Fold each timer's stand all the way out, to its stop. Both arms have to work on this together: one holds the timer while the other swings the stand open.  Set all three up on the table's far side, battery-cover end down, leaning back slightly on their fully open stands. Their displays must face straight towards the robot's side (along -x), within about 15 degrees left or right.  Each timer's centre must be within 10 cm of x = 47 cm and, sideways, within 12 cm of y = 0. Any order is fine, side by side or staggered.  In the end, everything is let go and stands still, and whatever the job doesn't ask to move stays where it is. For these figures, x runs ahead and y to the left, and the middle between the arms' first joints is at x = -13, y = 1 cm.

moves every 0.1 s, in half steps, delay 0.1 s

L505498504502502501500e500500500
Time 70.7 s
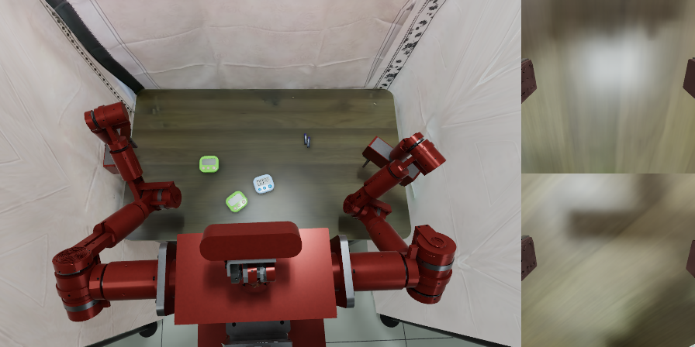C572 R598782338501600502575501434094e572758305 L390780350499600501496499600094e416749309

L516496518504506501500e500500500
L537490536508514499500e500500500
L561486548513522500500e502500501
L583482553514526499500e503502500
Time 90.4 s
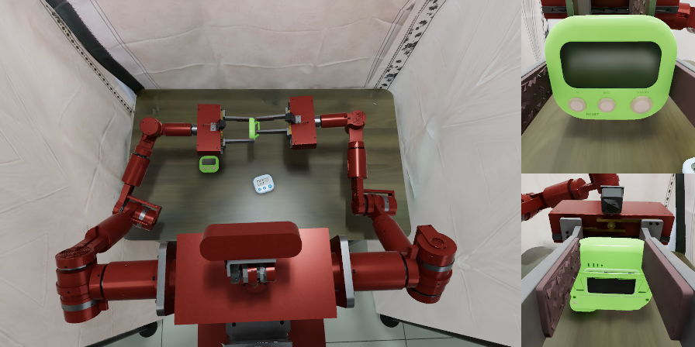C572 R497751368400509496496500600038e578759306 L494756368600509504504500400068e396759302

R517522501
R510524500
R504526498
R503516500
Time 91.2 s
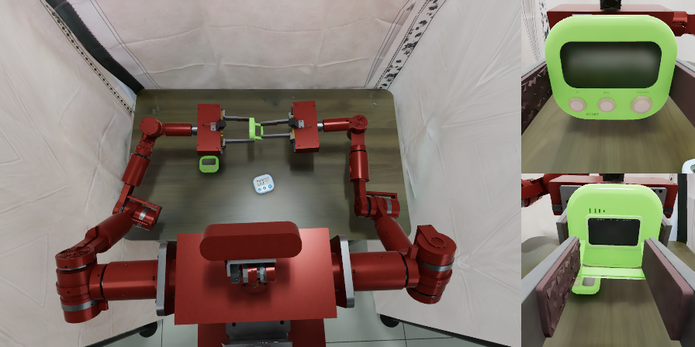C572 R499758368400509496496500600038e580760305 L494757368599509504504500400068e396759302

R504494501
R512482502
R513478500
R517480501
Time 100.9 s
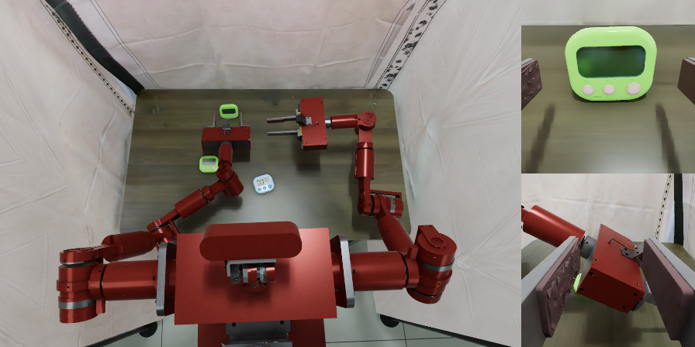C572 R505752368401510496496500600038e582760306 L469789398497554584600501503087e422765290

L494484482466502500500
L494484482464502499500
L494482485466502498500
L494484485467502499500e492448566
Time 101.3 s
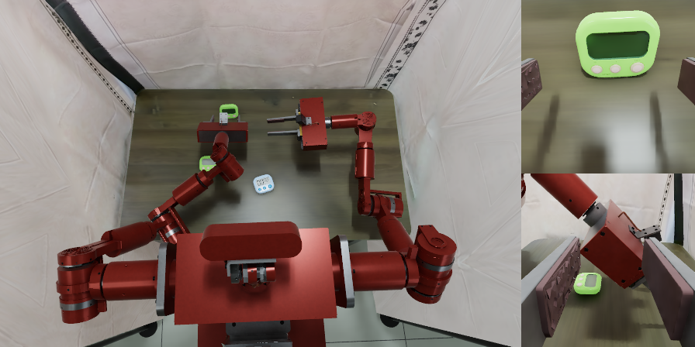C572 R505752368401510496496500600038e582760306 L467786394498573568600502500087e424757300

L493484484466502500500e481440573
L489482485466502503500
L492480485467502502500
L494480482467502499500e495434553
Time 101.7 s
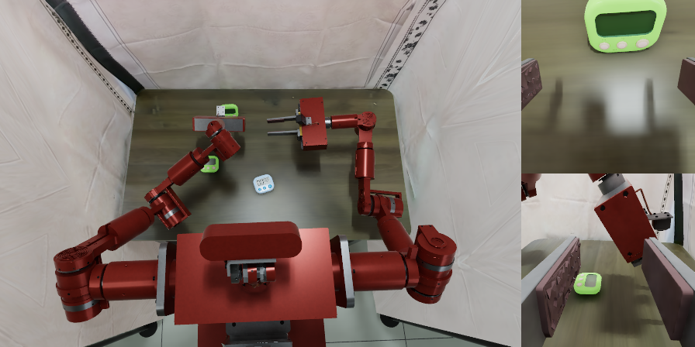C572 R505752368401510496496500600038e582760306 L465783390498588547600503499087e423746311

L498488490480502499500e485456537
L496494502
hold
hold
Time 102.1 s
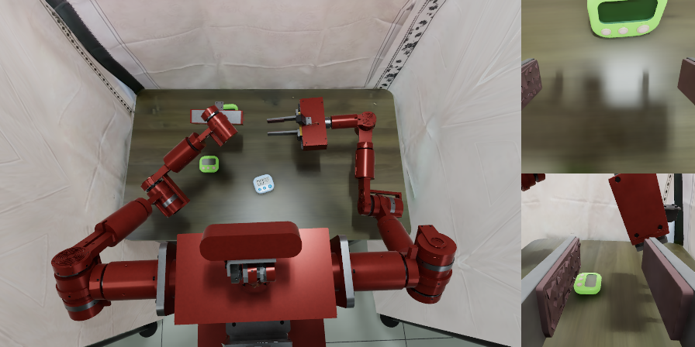C572 R505752368401510496496500600038e582760306 L465781389499592540600501498087e423740316

hold
L493506484494498501500e497504497
L477520447477498499500e493504499
L461530406456498500500e486504501
L452524377445500501500e483504502
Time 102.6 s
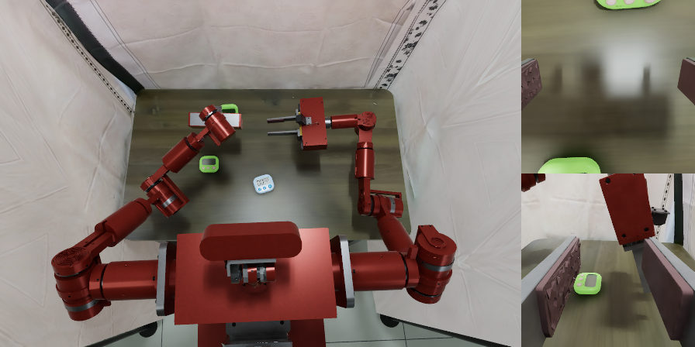C572 R505752368401510496496500600038e582760306 L461786378499597523600502498087e422741316

L452510370446506499500e482506500
L460498389454508499500e484506500
L474492431472506500500e492502501
L489496473489502501500e497500500
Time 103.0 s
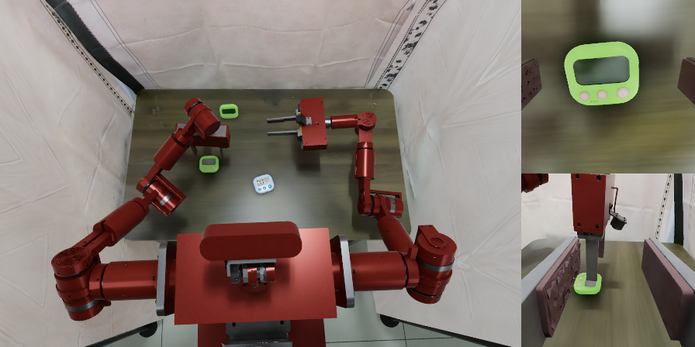C572 R505752368401510496496500600038e582760306 L453786356499600491600500494087e419741316

L497500495
hold
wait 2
L500512497500498500500
L499522494500494500500
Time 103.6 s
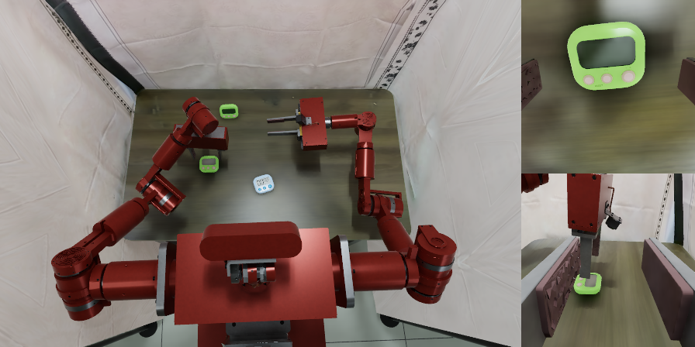C572 R505752368401510496496500600038e582760306 L452786355499600490600500494087e418742315

L498524493500492500500
L498522493500492500500e469506503
L498522493500494500500e464502506
L497518495500496500500
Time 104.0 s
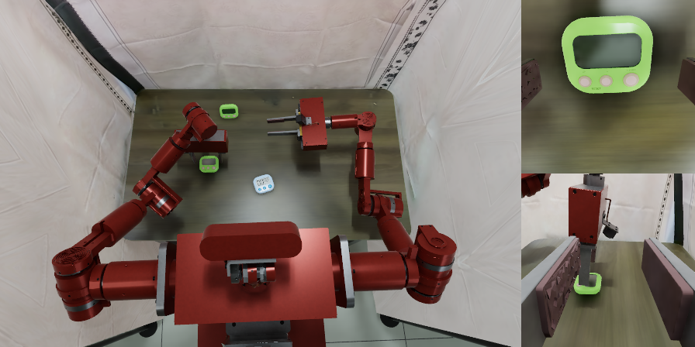C572 R505752368401510496496500600038e582760306 L451791353499599490600501500087e415744315

L498516496500494500500
L498514496
L498512499e479496506
L500512500e474492510
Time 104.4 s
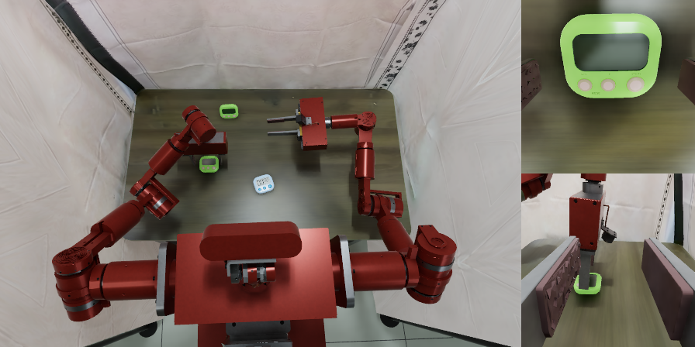C572 R505752368401510496496500600038e582760306 L452794352500599489600500503087e412745314

L499512502
L500510500
L500508500
L500508500
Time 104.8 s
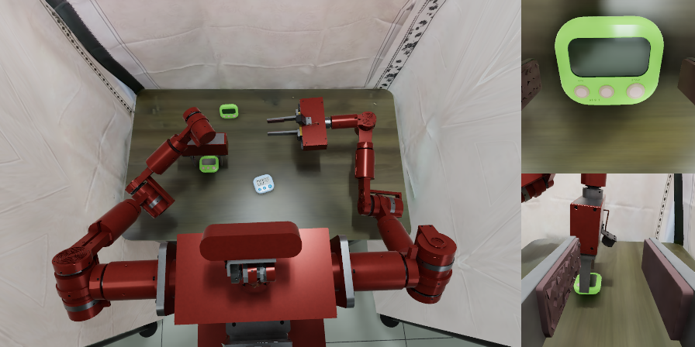C572 R505752368401510496496500600038e582760306 L452796353500599490600500503087e409744315

L500508500e481492507
L500508500e478490511
L497506500
L500506500
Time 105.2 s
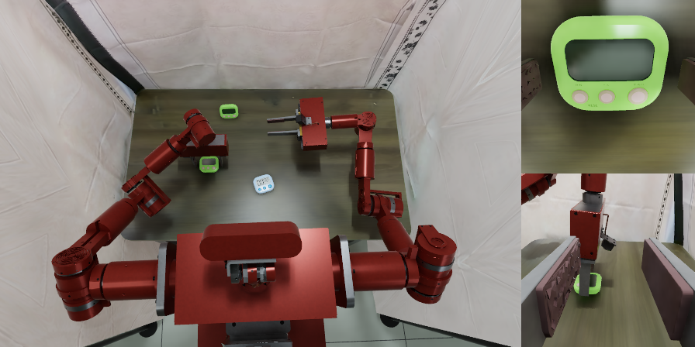C572 R505752368401510496496500600038e582760306 L452798353500599490600500502087e407744316

L500506500
L500504500
L500504500
L500506500500498500500e488494505
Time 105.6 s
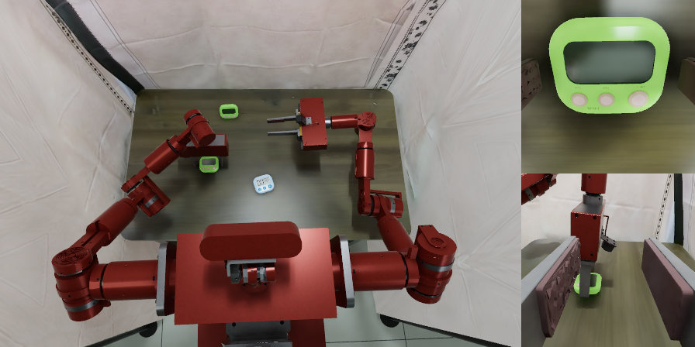C572 R505752368401510496496500600038e582760306 L452798353500599490600500503087e407744316

L499506502e486492507
L499504502
L500504500
L500504500
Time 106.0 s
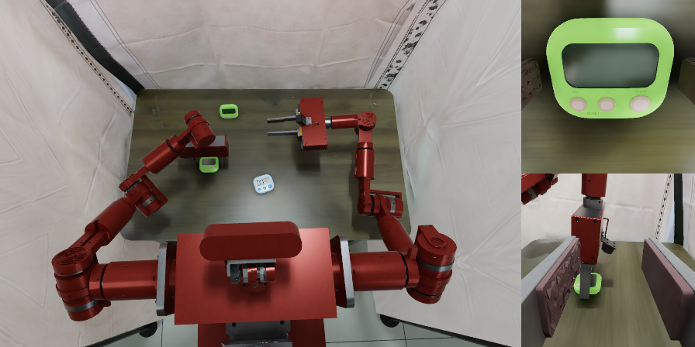C572 R505752368401510496496500600038e582760306 L452800353500599490600500503087e406743317

L500504500
L500504500
L500504500500500500466
L500502500500500500466
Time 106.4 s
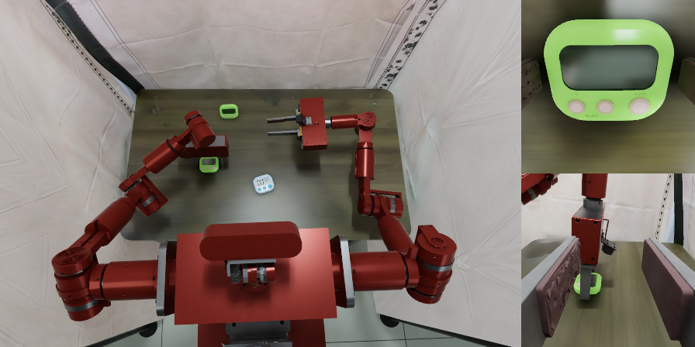C572 R505752368401510496496500600038e582760306 L452800353500599490600500503072e406743317

L500500500500500500482
L500500500500500500486
L500500500500500500486
L500500500500500500486
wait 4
R500498500 L506490502500502497490
R498496499 L512480505502504494490
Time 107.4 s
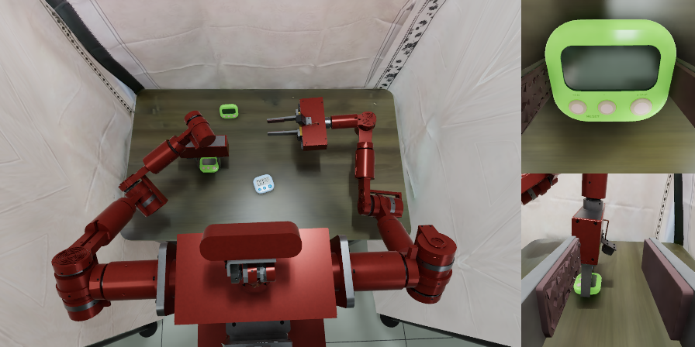C572 R505752368401510496496500600038e582760306 L452800353501599490600500503068e405743317

R497496500 L513476506502504494490
L509480505501504496490
R497496500 L513482506503510490490
R497494500 L518482507506514484490
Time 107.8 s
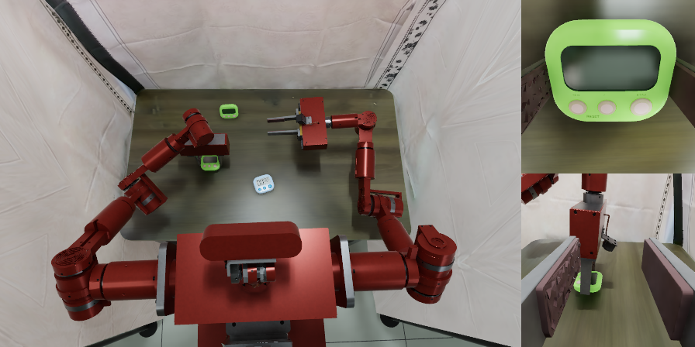C572 R505752368401510496496500600038e582760306 L455796354505599492600494497068e405742317

R497494500 L516484506507512485490
R497494500 L516484506507512485490
R497494500 L518482507507514485490e476496504
R497494500 L518482507507514485490e478494505
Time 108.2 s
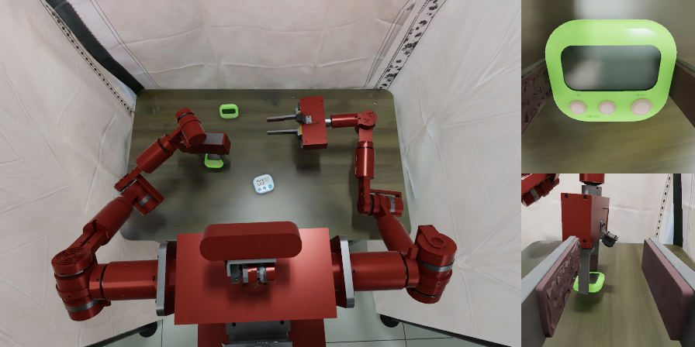C572 R504750368401510496496500600038e582760306 L459792355517598496598483487068e401743317

R497494500 L518482510507514485490
R497494500 L519482508507514485490
R497492500 L519482508507514485490
R497492500 L521482507509514486490
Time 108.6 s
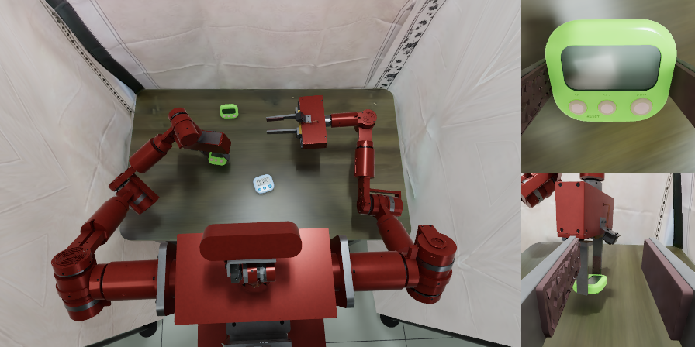C572 R504749368401509496496500600038e582759307 L463788357527596499593474475068e398743317

R497494500 L522482508510514485490
R497494500 L519484508509514486490
R497494500 L519484508509512486490
R497494500 L521482507510514485490
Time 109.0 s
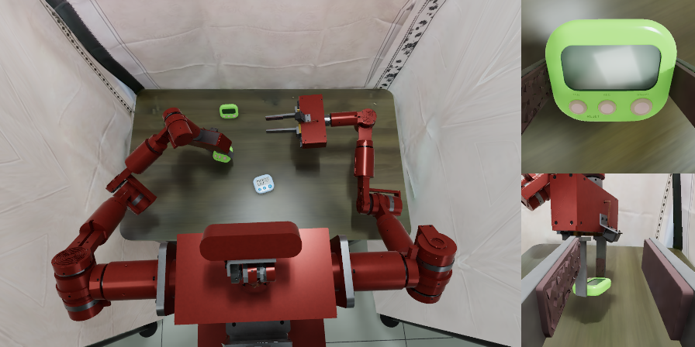C572 R503748368401509496496500600038e581759307 L467784359537593502587467463068e396743316

R497496500 L518484507509514486490
R497496500 L519482508510514488490
R497494500 L522480508513514485490
R497496500 L518484507510512485490
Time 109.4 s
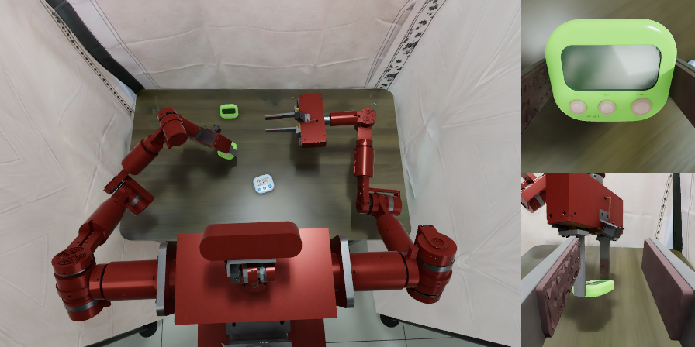C572 R503747368400509496496500600038e581759307 L472780360547588505578461451068e394744316

R497496500 L516486506509512486490
R496496502 L521482507511514486490
R496496502 L518484507510512488490
R496496499 L518484507511512486490
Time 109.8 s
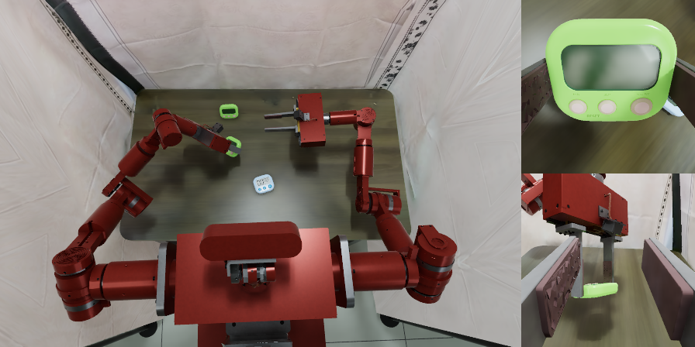C572 R502746368400509496496500600038e580759307 L476777362556583506569458441068e392746314

R496496499 L521482507514514483490
R497498500 L515486504510512488490
R496498499 L513486506512512489490
R494498501 L518482507516514484490
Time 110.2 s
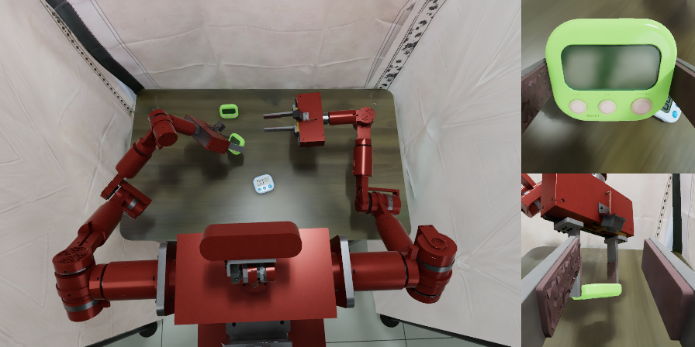C572 R502745368400509496496500600038e580758307 L479774363564576508558458430068e391748313

R497498500 L513486506510510488490
R497498500 L515486504511510486490
R496498499 L519480505517514483490
R496498499 L510488503510510488490
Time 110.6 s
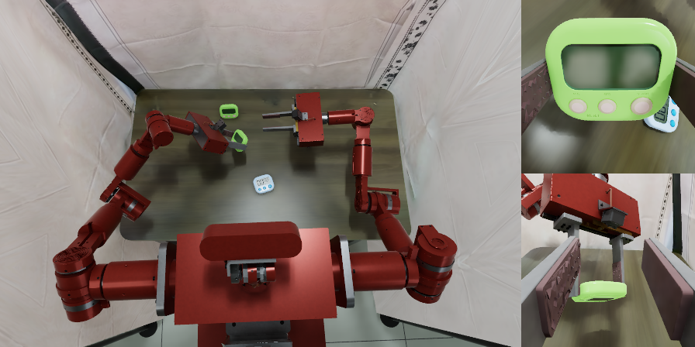C572 R501745368400509496496500600038e580758308 L483770364574567509546460421068e390749311

R496500499 L512488505511510486490
R494500501 L518482507517514483490
R494498501 L518480507519514480490
R496498499 L516480506519514480490
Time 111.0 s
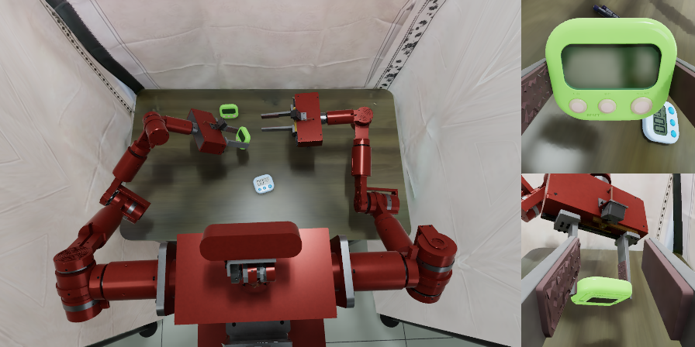C572 R500745368400509496496500600038e579758307 L486766365582557509533465412068e389751309

L509490502510508488490
R497500500 L509490502510506488490
L510486503516510484490
R497500500 L507488504511508486490
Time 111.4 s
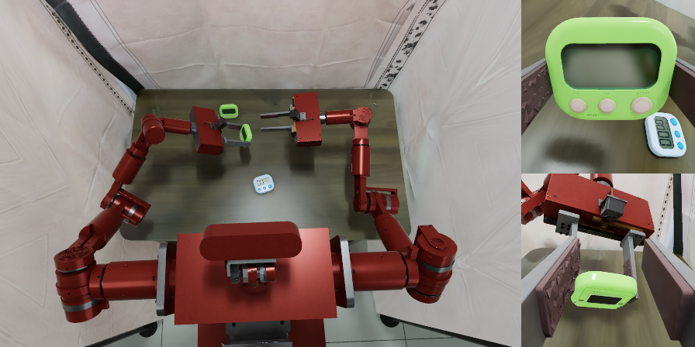C572 R499745368400509496496500600038e579758307 L488764366588547508523472407068e389754306

R497500500 L507488504510506488490
R497498500 L509488502514508486490
R497498500 L509488502513508485490
L507488504511506486490
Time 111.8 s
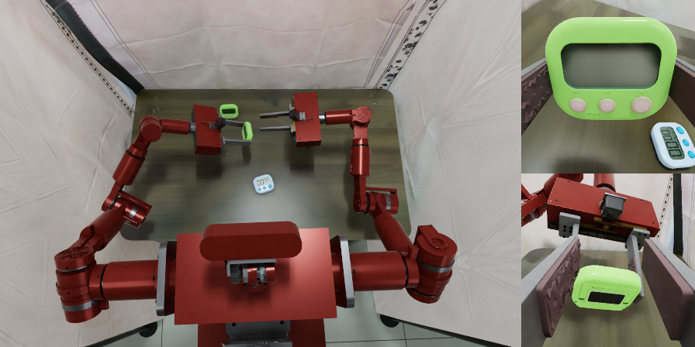C572 R499745368400509496496500600038e578758307 L489761367593537507515479403068e390755305

R497500500 L509488502511504486490
L507490501510504488490
R497498500 L504494501508504491490
L503494503508504491490
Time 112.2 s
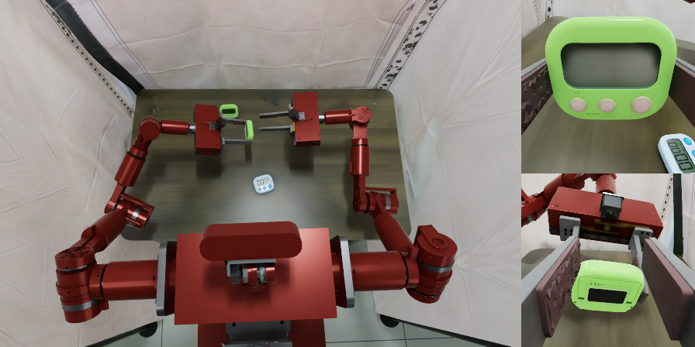C572 R498745368400509496496500600038e578758308 L491759367596528506511486402068e391757303

R498500499 L504492501509504489490
L504492501508502491490
R497500500 L504494501506502492490
L504494501506502492490
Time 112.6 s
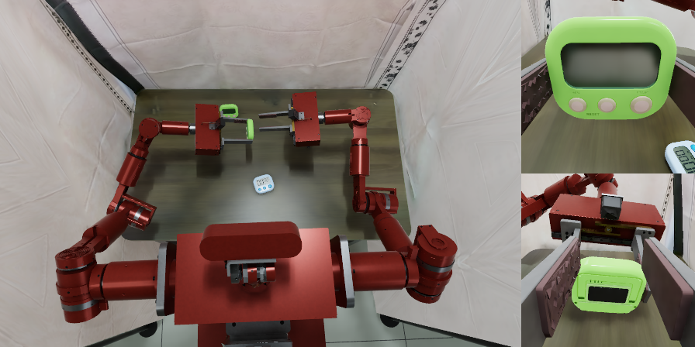C572 R498744368400509496496500600038e578758308 L492758367597522506508491401068e393758303

L503494500505502494490
hold
L502498501503502497490
L503496503504502495490
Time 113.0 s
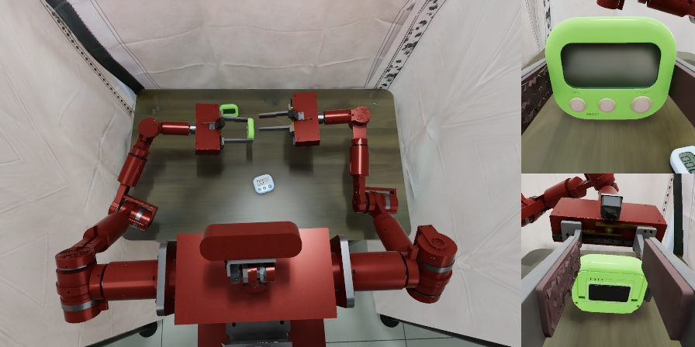C572 R498744368400509496496500600038e578758308 L492757368598518505506494400068e394758302

L504494501504502493490
R498500499 L503496500504500493490
L503496500504500495490
R499500502e510500503 L503496500504502495490
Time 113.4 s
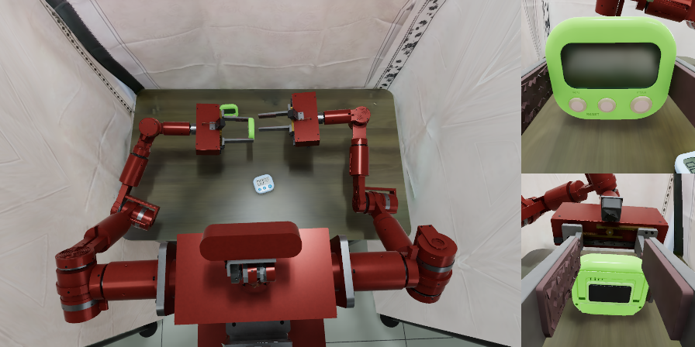C572 R498744368400509496496500600038e578758308 L493757367599514505505497400068e395758302

R499500502e510500503 L503496503504502495490
R500498500 L503496503504502495490
L503496500505502494490
hold
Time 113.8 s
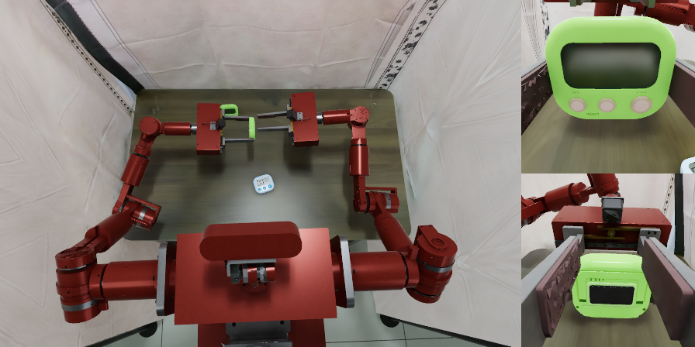C572 R497745368401509496496500600038e579758308 L494756368599510504504500400068e396758302

hold
hold
hold
hold
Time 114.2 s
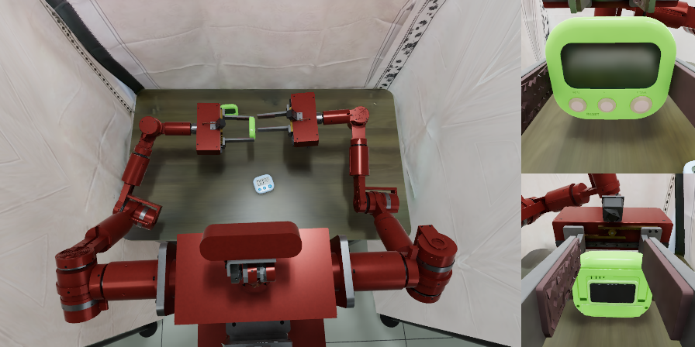C572 R497745368401510496496500600038e578758308 L494755368600509504504501400068e397758302

R490506502
R482510503
R486506501
R490504500
R490506500
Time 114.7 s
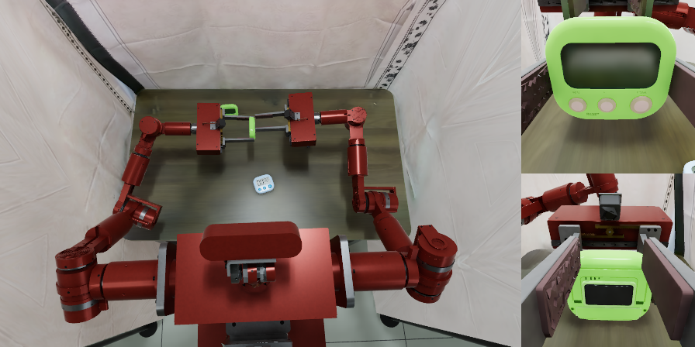C572 R495746369400509496496500600038e578758308 L494755368600509504504501400068e397758302

R494510501
R500514500
R503514500
R503510500
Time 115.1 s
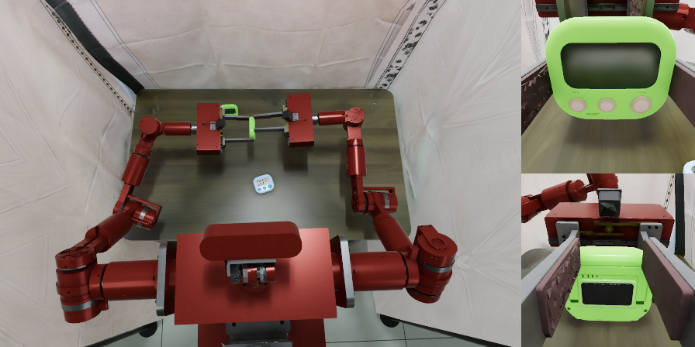C572 R494747369400509496496500600038e577758307 L494756368599509503503500400068e397758302

R504506501
R506504499
R508502499
R508502499
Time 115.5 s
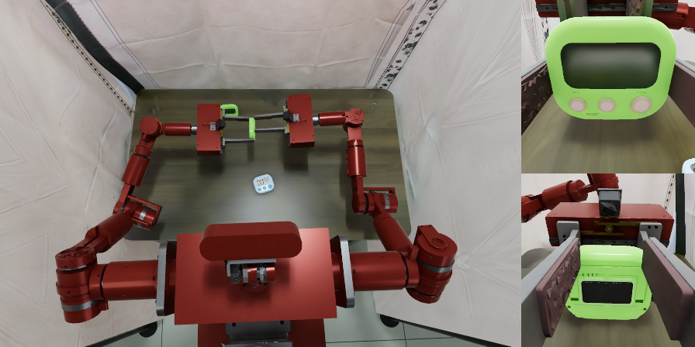C572 R495748369400509496496499600038e578758307 L494756368599510503503500400068e397758302

R507500501
R507498501
R507498501
R503488500
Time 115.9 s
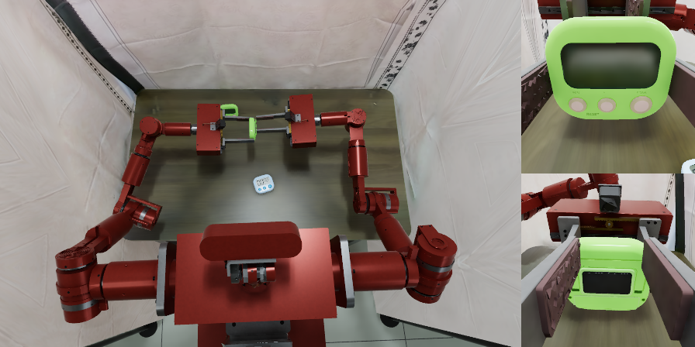C572 R496749369401509496496500600038e579758307 L494756368600509503503500400068e397758302

R497476500
R496478499
R498490499
hold
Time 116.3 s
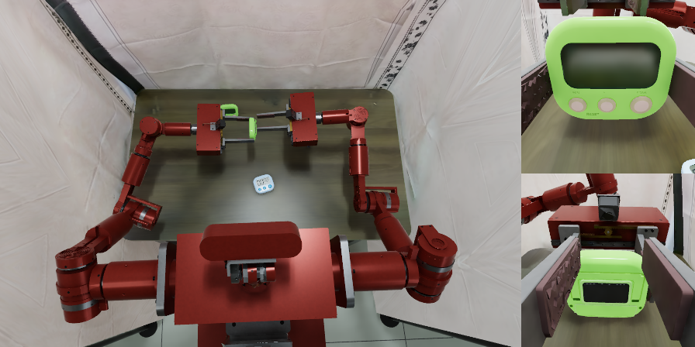C572 R497745369401510496497500600038e579758308 L494756368600509503503500400068e397758302

hold
hold
R490506497
R481512495
R488508495
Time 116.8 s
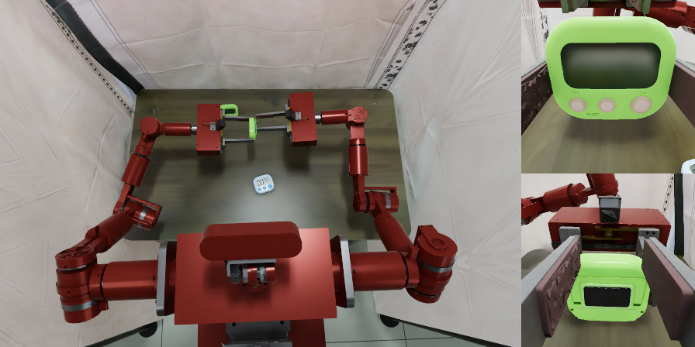C572 R495746368400509496496500600038e578758307 L494756368600509503503500400068e397758302

R497512497
R500520500
R507518501
R513512500
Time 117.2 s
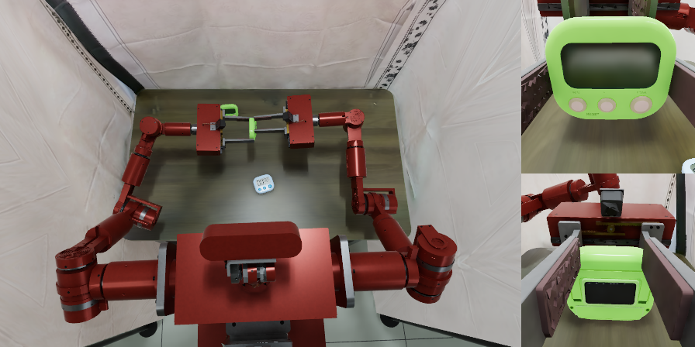C572 R494748368400508496496500600038e578759307 L493756368599510503503500400068e397758302

R517512501
R522514502
R520518501
R517522498
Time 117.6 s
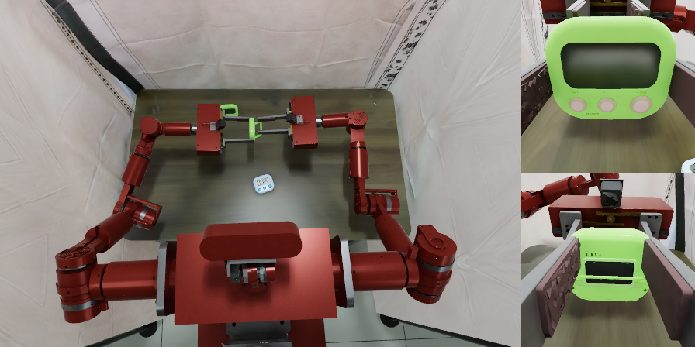C572 R498751368401509496496500600038e580759306 L494756368600509503503500400068e397758302

R510526500
R504526501
R502516501
R500512500
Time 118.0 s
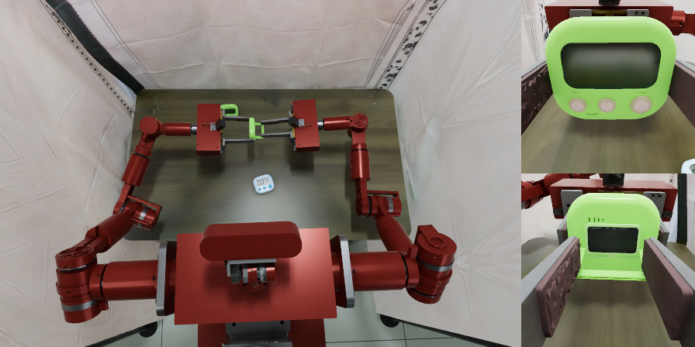C572 R499756368401510496496500600038e581760305 L494756368600509503503500400068e397758302

R496514499
R496512499
R497508500
R504494501
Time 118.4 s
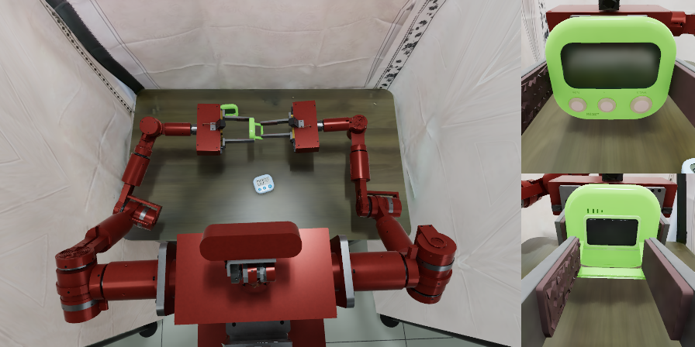C572 R499757368400509496496500600038e581760305 L493756368599510503503500400068e397758302

R513482500
R514478501
R517478501
R520480501
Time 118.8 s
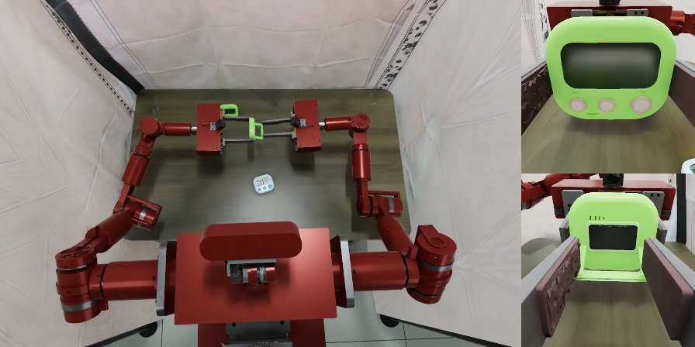C572 R502755368401510496496500600038e582760305 L494756368600509503503500400068e397758302

R523482501
R517486501
R507494501
hold
